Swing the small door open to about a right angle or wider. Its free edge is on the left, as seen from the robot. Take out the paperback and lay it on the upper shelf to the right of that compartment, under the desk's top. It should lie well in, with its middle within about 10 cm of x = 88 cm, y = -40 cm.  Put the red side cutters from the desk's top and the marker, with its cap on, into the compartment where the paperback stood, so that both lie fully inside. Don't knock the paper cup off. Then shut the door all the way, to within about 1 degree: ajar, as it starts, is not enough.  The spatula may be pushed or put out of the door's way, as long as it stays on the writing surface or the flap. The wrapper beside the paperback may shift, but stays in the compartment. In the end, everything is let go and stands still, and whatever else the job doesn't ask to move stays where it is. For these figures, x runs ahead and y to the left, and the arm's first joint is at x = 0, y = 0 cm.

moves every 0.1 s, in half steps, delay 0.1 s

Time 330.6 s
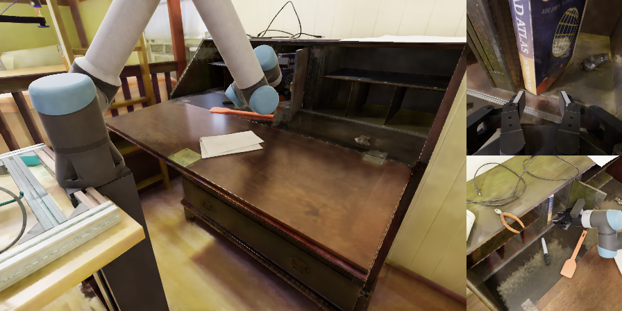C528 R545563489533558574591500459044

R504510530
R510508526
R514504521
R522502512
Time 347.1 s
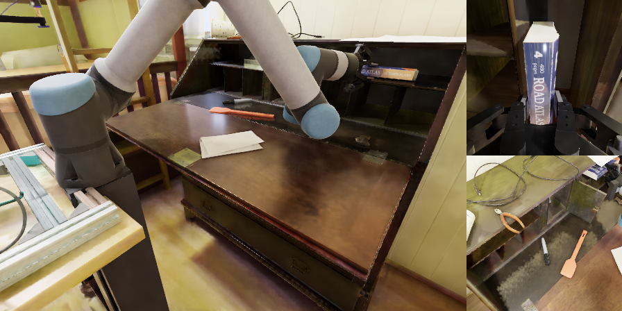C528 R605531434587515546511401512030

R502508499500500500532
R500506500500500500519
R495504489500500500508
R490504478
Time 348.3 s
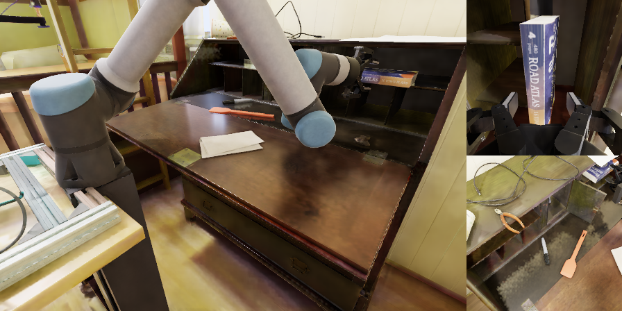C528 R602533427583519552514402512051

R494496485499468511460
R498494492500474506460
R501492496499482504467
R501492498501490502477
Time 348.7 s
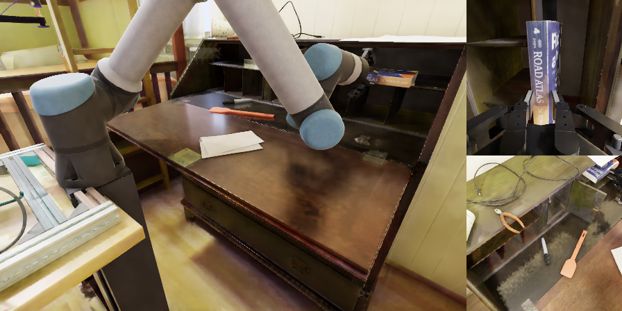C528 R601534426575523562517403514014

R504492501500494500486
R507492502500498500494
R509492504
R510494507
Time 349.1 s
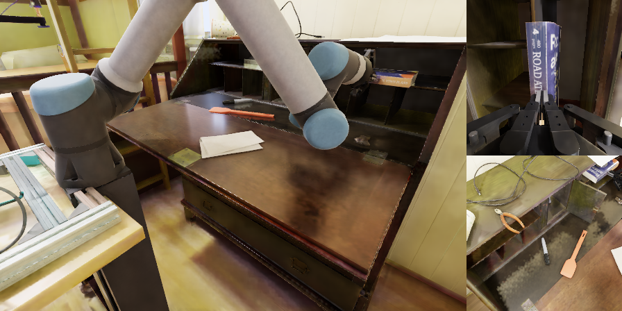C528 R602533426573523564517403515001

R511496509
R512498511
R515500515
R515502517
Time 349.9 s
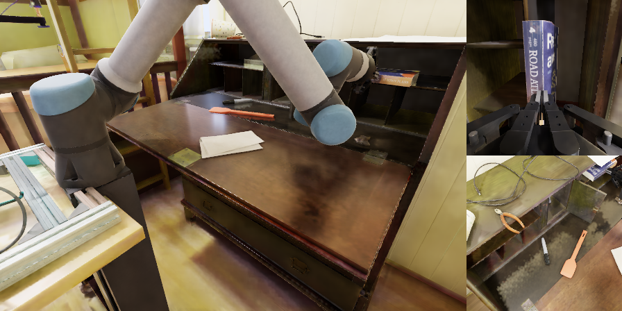C528 R605532429574522564517403515001

R533504536
R531504535
R531504535
R531504535
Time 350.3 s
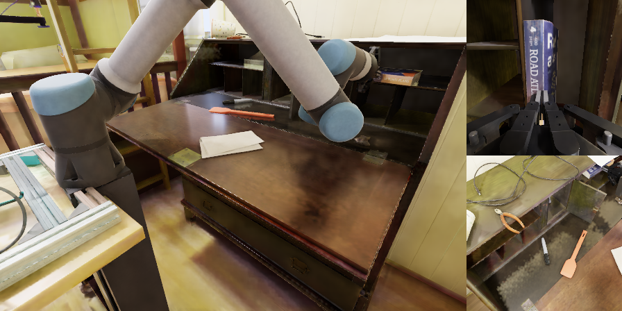C528 R609532434574522564517403515001

R531504537
R528504532
R524504525
R518504520
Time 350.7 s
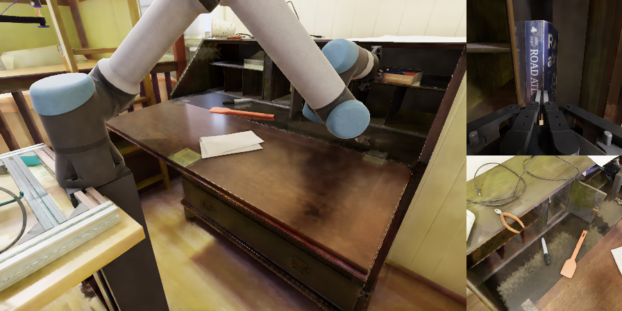C528 R613532438574522564517403515001

R506504507
R496504495
R488504487
R482504482
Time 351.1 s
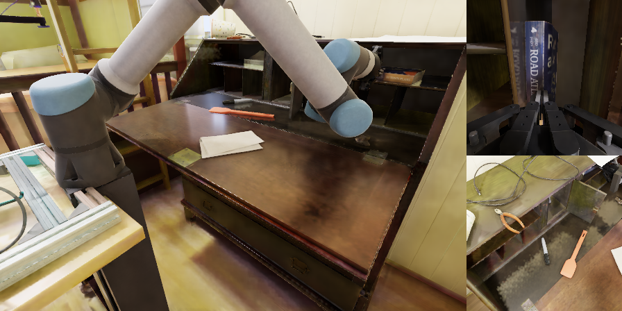C528 R613532438573523564517403515001

R481500478
R484496482
R481488478
R480480474
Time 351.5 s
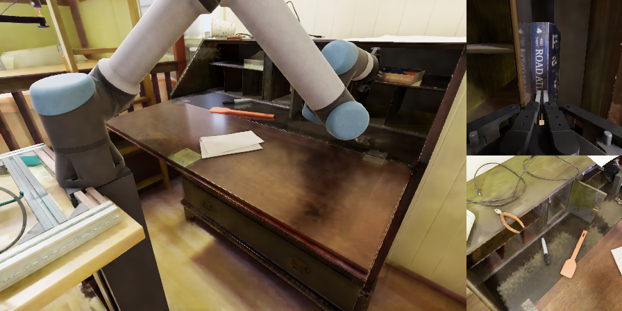C528 R611533436573523564518403515001

R475474472
R478476475
R481476476500500500523
R481476478500500500523
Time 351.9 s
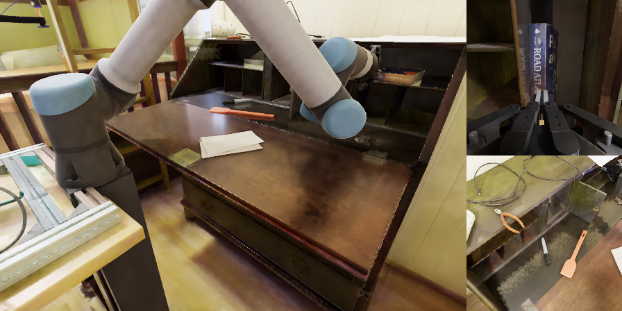C528 R609531434573523564518403515001

R487480483500500500523
R490484486500500500523
R493488491500500500512
R496492493
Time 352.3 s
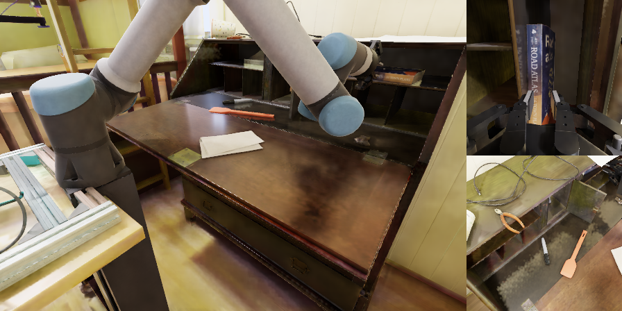C528 R608529432573523564517403515024

R496494495
R499496496
R499496496
hold
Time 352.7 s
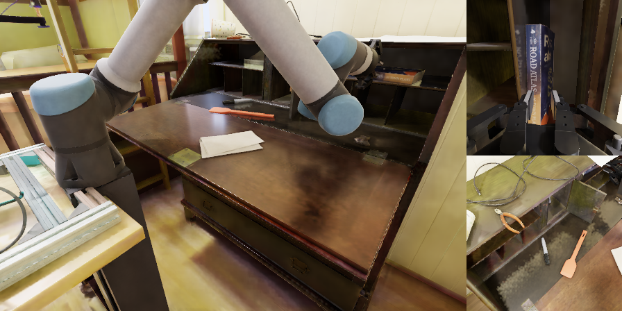C528 R607528432573523564517403515024

hold
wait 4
R492496500503500503500
R466484499513500515500
R427468498526502532500
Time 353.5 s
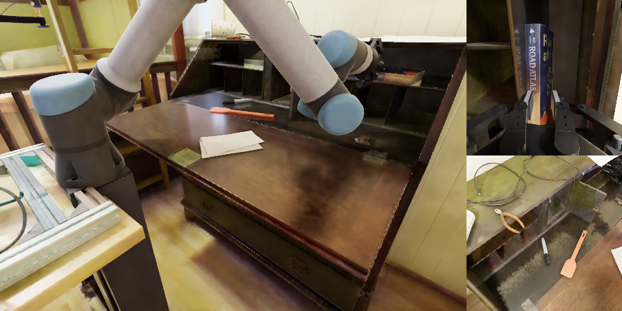C528 R607528431573523564518403514024

R379450497540504553500
R327438499554506572500
R280434502564508588500
R244436508571512598500
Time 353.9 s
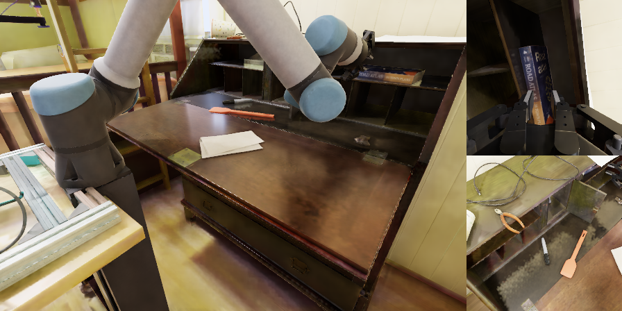C528 R591522431568528568540409497024

R293454509557510577500
R280464514558512581500
R277476521558512581500
R274486524556512582500
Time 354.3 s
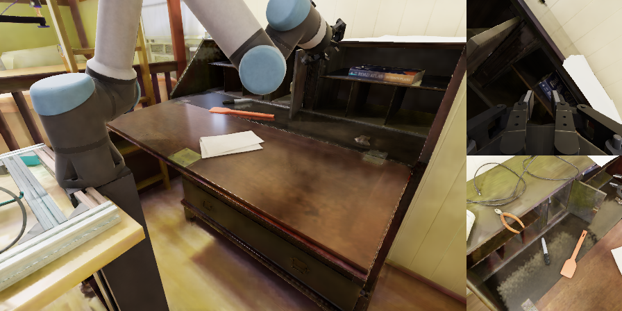C528 R567516432561532572566429476024

R289494526553512577500
R332498523542510559500
R386502516528508540500
R432502511517504524500
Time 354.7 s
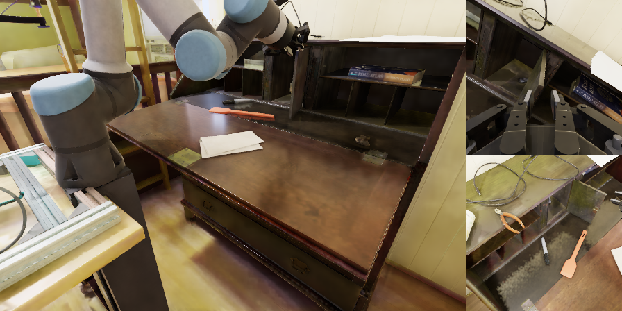C528 R540514435554534577583462459024

R466502505508502512500
R484502502504502507500
R494502500
hold
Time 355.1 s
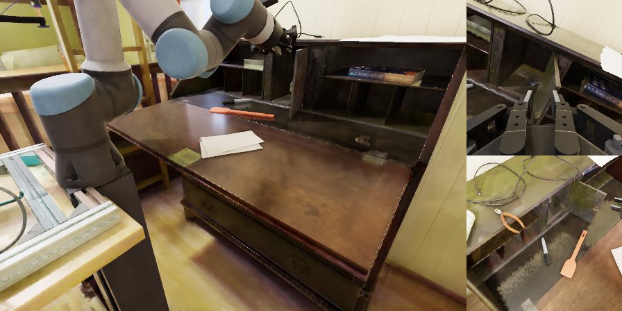C528 R536515436553534578584467457024

hold
R502502508499500502500
R504502530498500509500
R506502567497500519500
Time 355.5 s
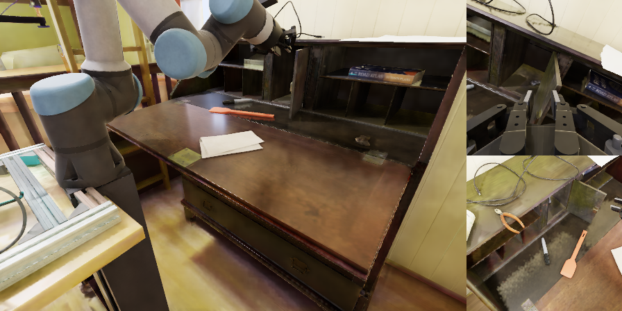C528 R536515436553535577584469457024

R506500610494502531500
R501498658491504540500
R488492699486508547500
R467482736483510550500
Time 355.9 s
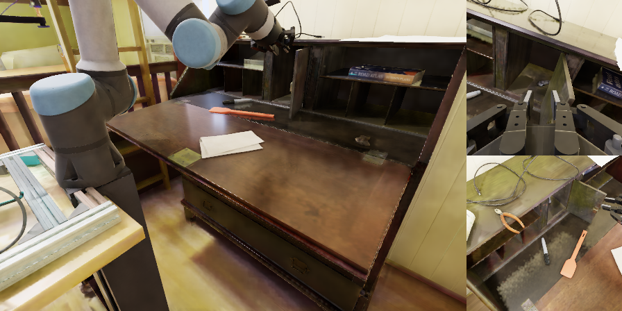C528 R536515450548544576588480456024

R440468760479514550500
R446472706484512538500
R420460712483514534500
R396448712483516530500
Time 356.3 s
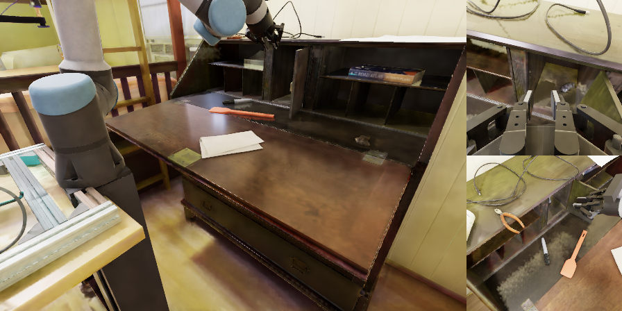C528 R530512477542558569588494452024

R371436719482520526500
R391446674486516518500
R380440663487516514500
R379440644491516511500
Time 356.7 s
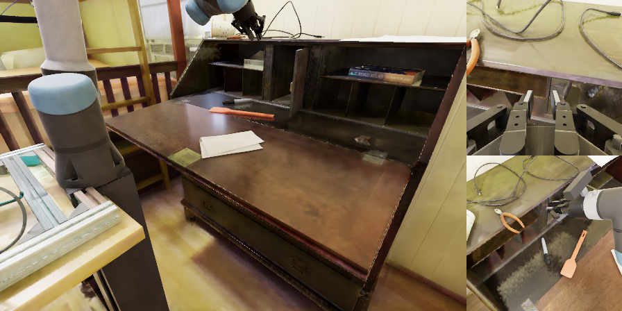C528 R517506501540567562584499446024

R383442629492514508500
R402450602493512506500
R432464569497508503500
R458478543
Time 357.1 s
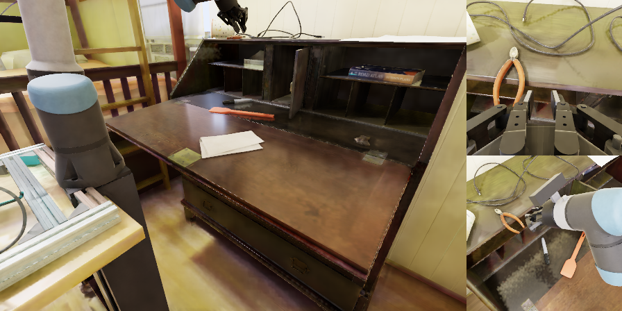C528 R504499514541571557581500441024

R478488525
R490494515
R496498509
R500500508
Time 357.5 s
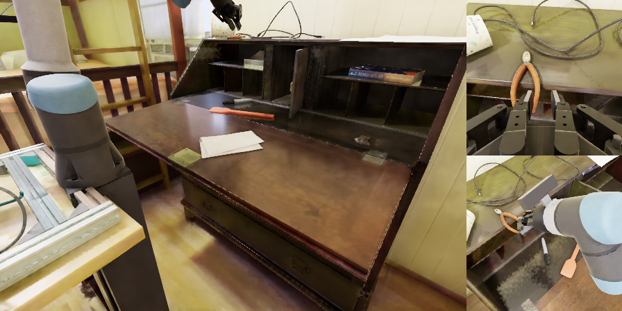C528 R501498517542571557580501440024

R500500506
R501500504
hold
hold
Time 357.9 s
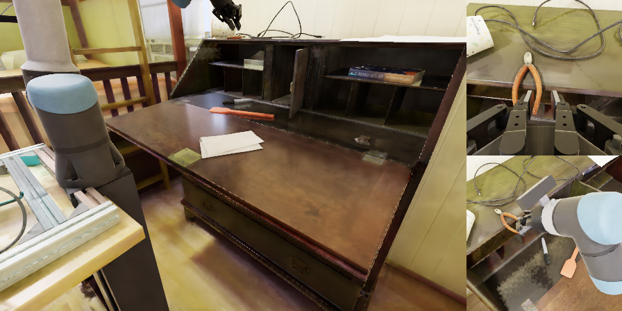C528 R501498517542571557580500440024

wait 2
R505506509
R509514516
R511520526500498500500
R515524531
R516526533
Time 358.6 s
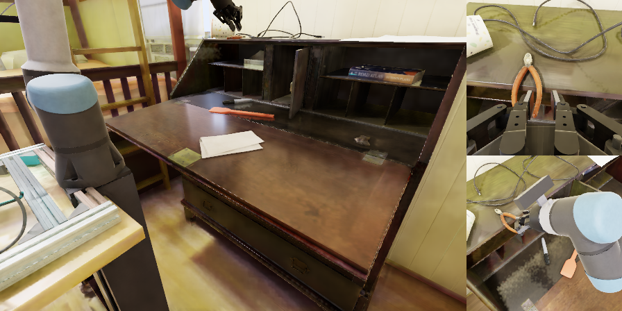C528 R502500520542571557581500441024

R516526535
R514524534
R509518524500498500500
R510516520
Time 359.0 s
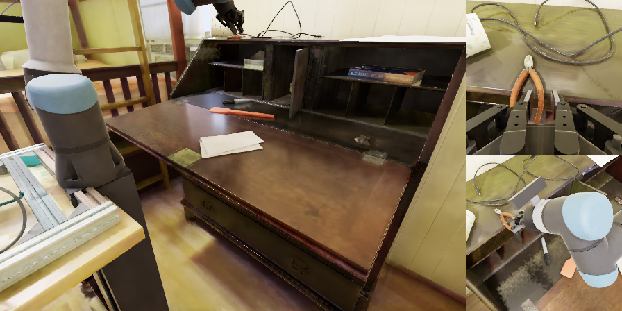C528 R504503524541571557581500441024

R509514516
R508512512
R505510511
R504506507
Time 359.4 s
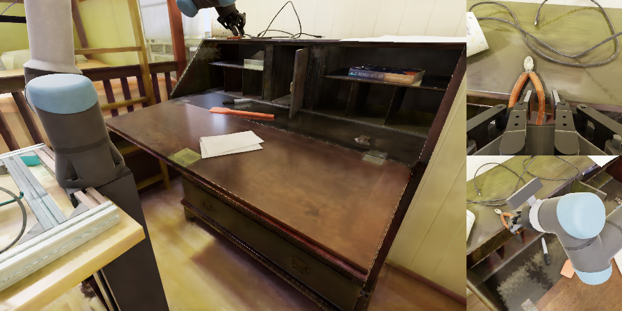C528 R505504525541571557581500442024

R502504506
R501502504500500500476
R499502502500500500476
R499500502500500500476
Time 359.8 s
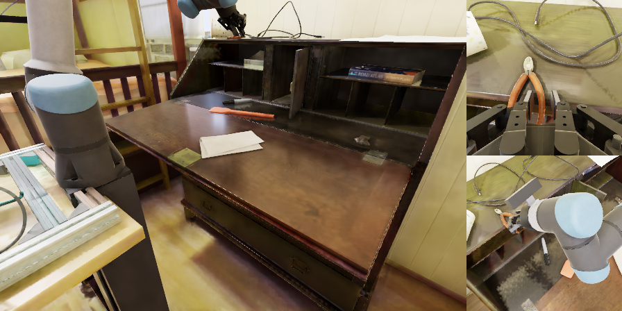C528 R505505526541571557581500442024

hold
R500500500500500500488
R500500500500500500491
R498490492500500500491
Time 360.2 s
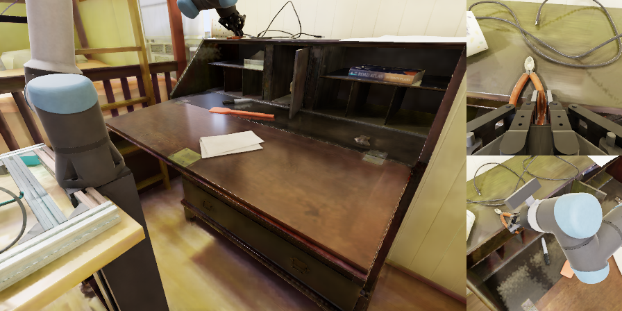C528 R505505526541571557581500442009

R496480485500500500491
R494472479
R492464473
R491462469
R492468473
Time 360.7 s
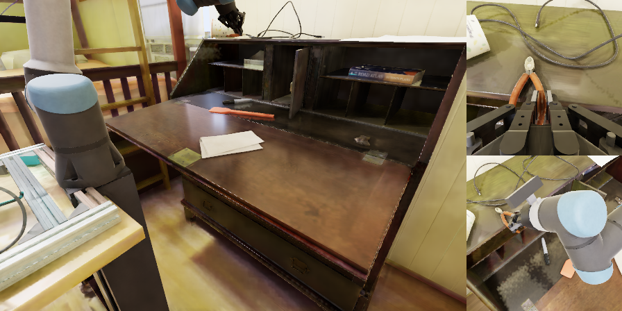C528 R504502524541571557581500442009

R494476479
R496486485
R497492490
R498496492
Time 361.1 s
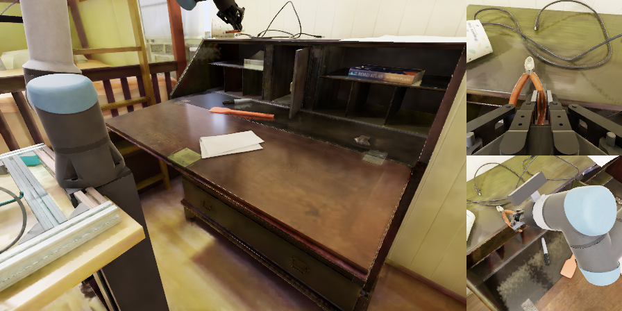C528 R504499522541571558581500442009

R498498494
R498500494
R499500496
hold
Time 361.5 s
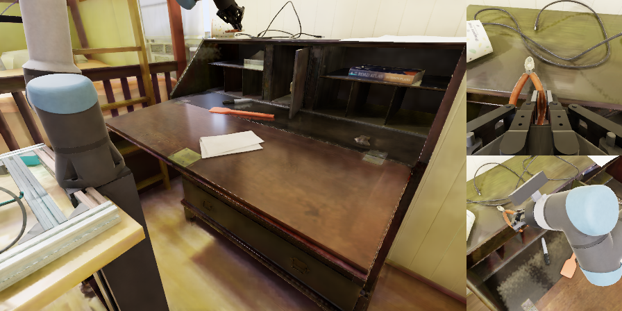C528 R504499522541571557581500442009

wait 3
R501502483501504498491
R504510441503516495491
R506520380506530492491
R501532321509546489491
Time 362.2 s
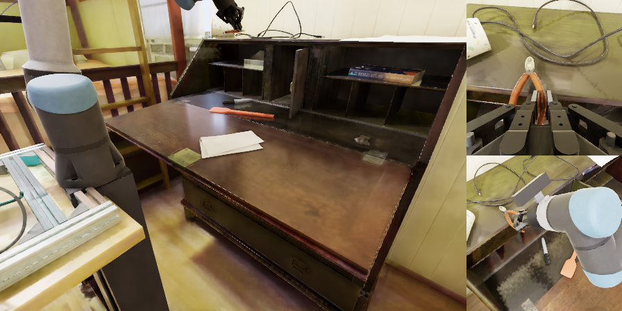C528 R504500518543570556579500439009

R494540281513556486491
R485544276513558486491
R482538310511548488491
R483526368508534492491
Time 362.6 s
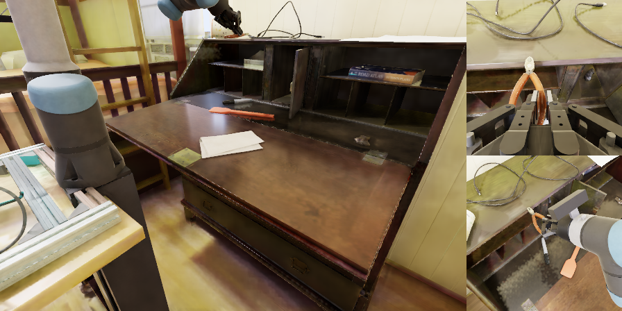C528 R503504496557566549566499425009

R489516418505520495491
R494508458503510497491
R498502480501506498491
R500500492
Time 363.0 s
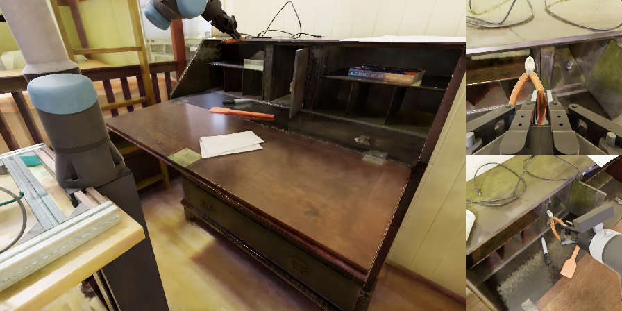C528 R502506483564563544558499418009

R501500496
hold
hold
hold
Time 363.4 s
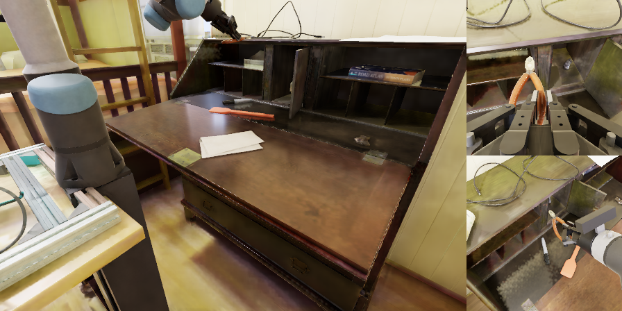C528 R502506482565563544557499418009

R509512504501498502491
R537550504504498505491
R573604502505496511491
R609664494508496514491
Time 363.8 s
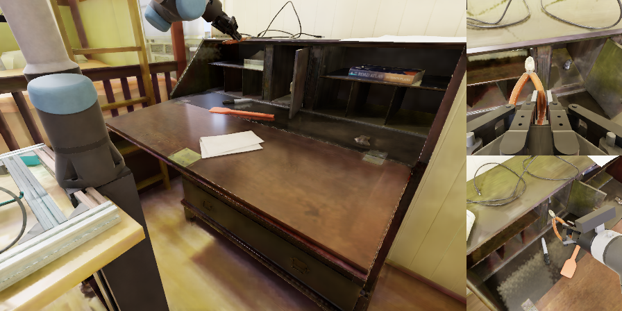C528 R504509482564563544557500418009

R631712480511494518491
R606678478511496516491
R604692464513496515491
R592692451515496515491
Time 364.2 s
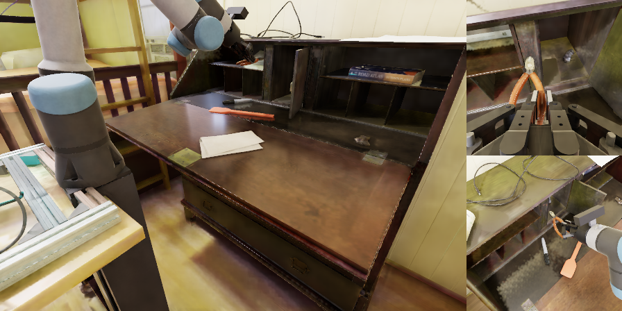C528 R517528481560565548558507419009

R582686446515496515491
R563656449512496511491
R541610461508498508491
R522568475505498505491
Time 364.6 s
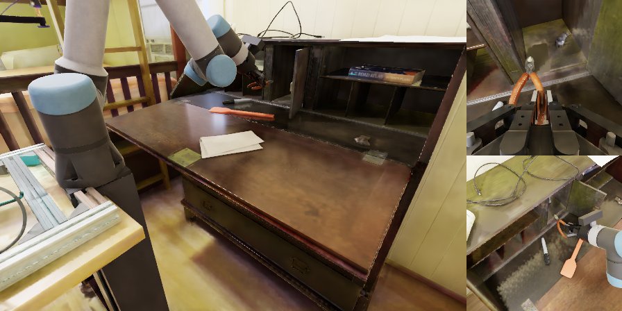C528 R527549476555565552559514420009

R511538487
R505522495
R503512497
R502510499
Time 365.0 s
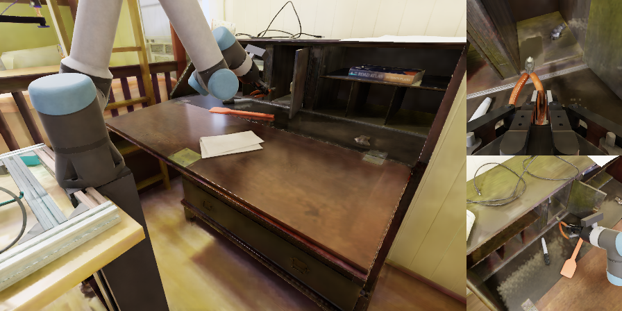C528 R529555473554564554559517421009

R502506499
R500504500
hold
hold
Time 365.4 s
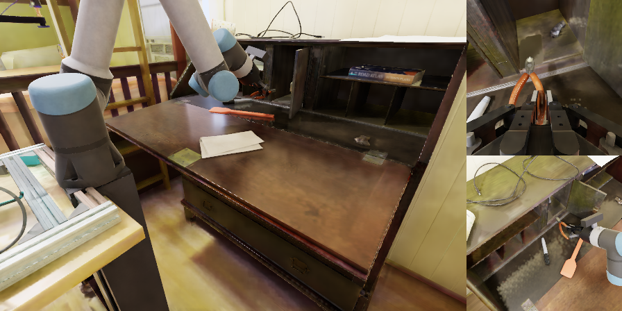C528 R529556473554565554559517421009

hold
R510500507498498501491
R538506531496492501491
R578514561494484500491
R616522596490474501491
R645528623488466501491
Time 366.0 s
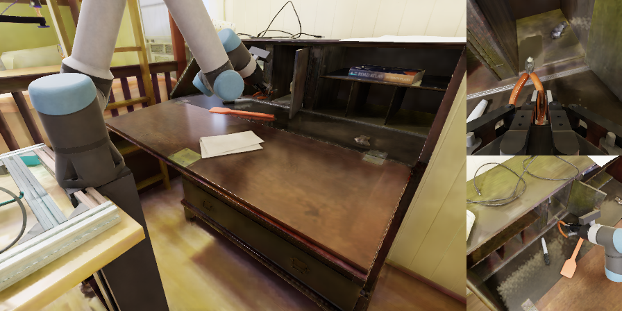C528 R535557477552566555562516423009

R656530641487462499491
R653530646487460499491
R634528635489464499491
R601522607492472500491
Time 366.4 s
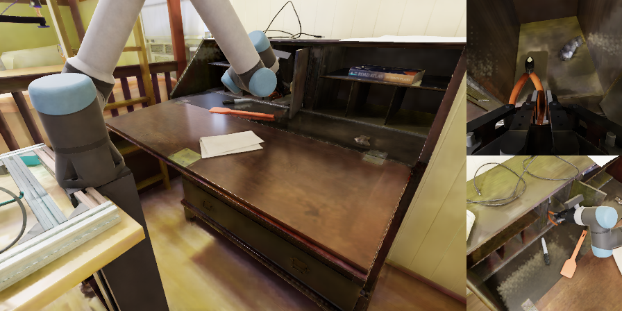C528 R551561491544569558572512431009

R566514573494480500491
R538508545498488501491
R518502526498494501491
R508500514
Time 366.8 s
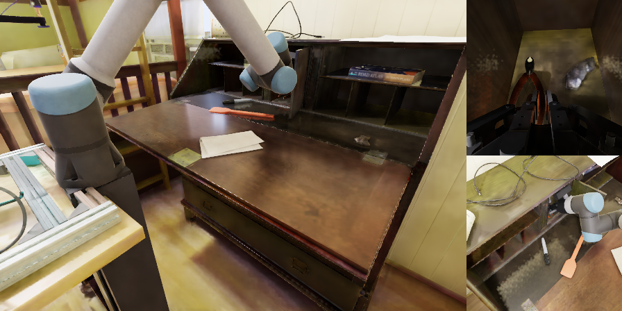C528 R561563501538570560578511438009

R503498510
R500498506
R499498504
hold
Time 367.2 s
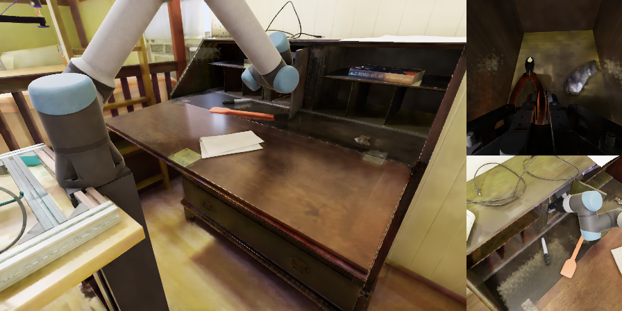C528 R562563502537571560578511439009

hold
R503506503
R505512505
R508516506
R508516506
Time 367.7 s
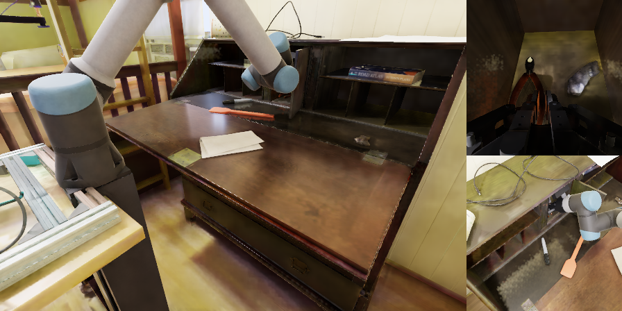C528 R562564503537571560578510439009

R506514507
R505510505
R503508503
R502504501502500499514
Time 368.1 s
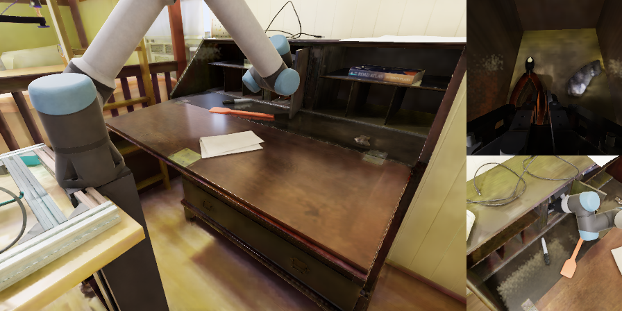C528 R562565504537571560579510439009

R502502499502500499513
R502500499502500499513
R501500498502500499513
R499496496500500500508
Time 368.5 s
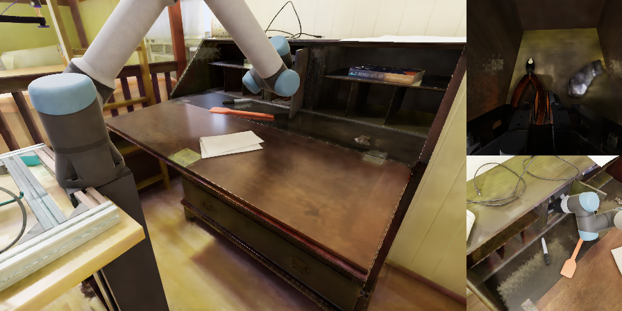C528 R563566504537570560579511439022

R498492492
R490486486
R483480478502500499500
R478474473
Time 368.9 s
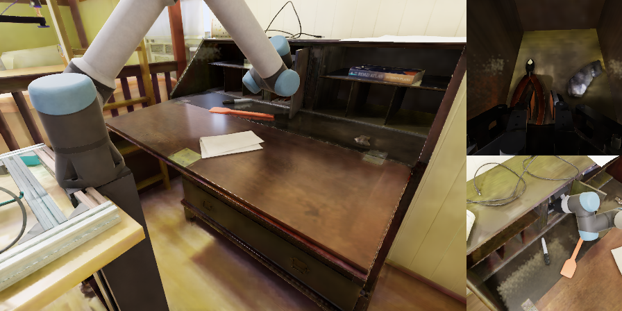C528 R562565504537570560579511439022

R478474473503500497500
R484478480
R489482484
R493488490
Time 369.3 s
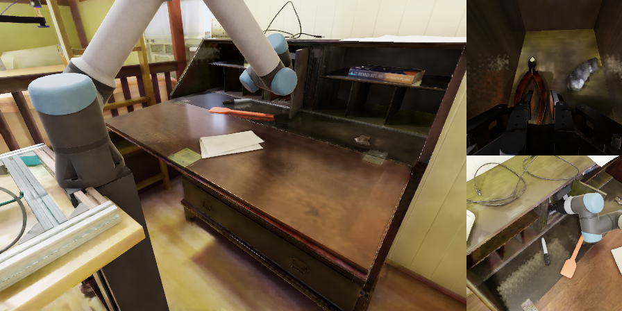C528 R560563501538569561579511439022

R496490493
R496492495
R499494496
R499494496
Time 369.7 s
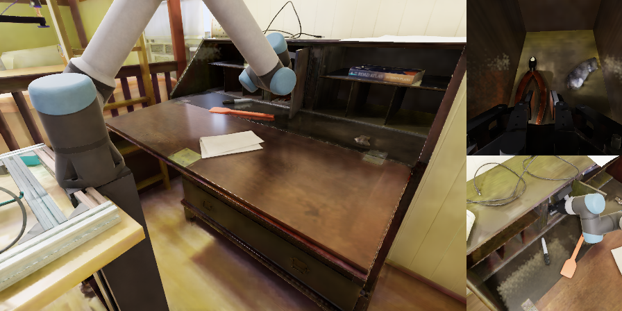C528 R559562501538569562579511439022

R499496498
hold
hold
hold
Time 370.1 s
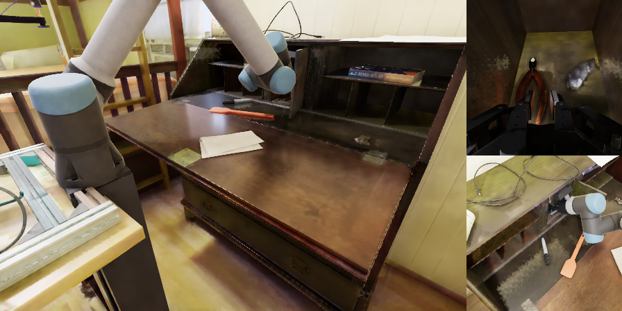C528 R559561500538569562579510439022

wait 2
R484500482496508499500
R450494435491522496500
R413486390486538494500
R401484376485540492500
R418484401490532493500
